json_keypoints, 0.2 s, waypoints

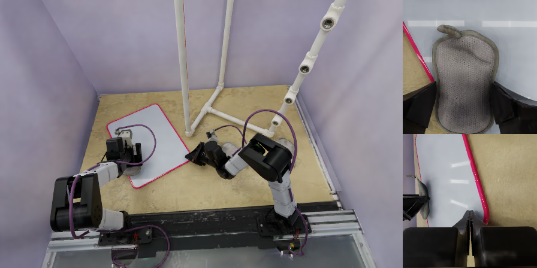R 326 60 19, 65 62 -43, 7 -62 -78, 0. L 319 322 24, 68 3 -74, 4 -100 0, 77. Camera -158 10 915, 56 -2 -83, -5 -100 -2
{"right": {"points": [247.3, -14.9, 71.4, 325.0, 65.8, 27.3, 326.4, 53.5, 11.6]}, "left": {"points": [238.2, 319.2, 112.6, 321.3, 273.9, 24.3, 317.4, 370.6, 24.1]}}

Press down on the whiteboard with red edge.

{"right": {"points": [239.9, -22.3, 55.3, 314.9, 54.8, 1.2, 315.4, 41.4, -13.6]}, "left": {"points": [232.7, 320.6, 109.3, 311.2, 298.5, 17.0, 307.9, 353.8, 17.6]}}
